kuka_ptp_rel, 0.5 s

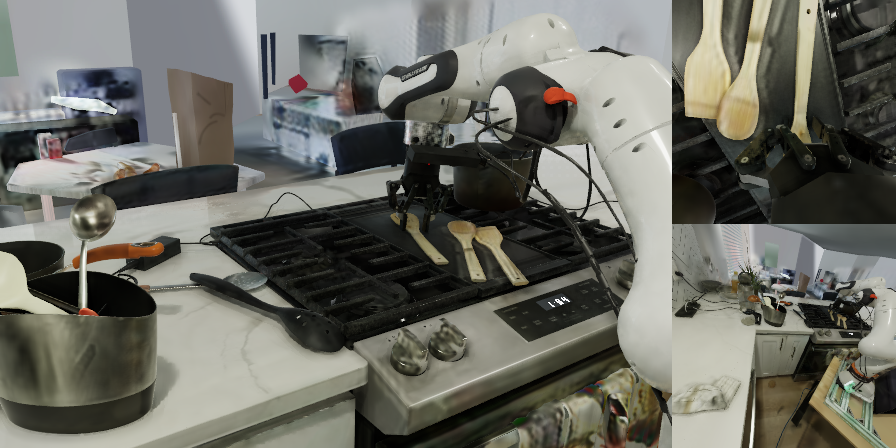R joints -53 43 -6 -64 13 103 -2, 430 -598 41, 6 13 -99, 86 49 12, 43. Camera 211 624 459, 29 -90 -32, -95 -31 0

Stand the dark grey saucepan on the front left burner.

PTP_REL {A1 0.35, A2 0.35, A3 -0.57, A4 0.60, A5 0.28, A6 -0.63, A7 -0.05}
GRIP(43.8)
